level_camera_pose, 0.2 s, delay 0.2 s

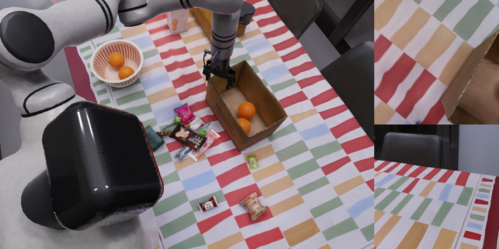R 308 679 -205, 55 57 61, 73 2 -68, 62. L 95 642 416, 6 100 2, 87 -4 -49, 61. Camera 829, 0 92 39, 100 0 0
R577670199555557561573502432062 L524660354506600502587496451061

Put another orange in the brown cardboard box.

L512662360505600502592496461062
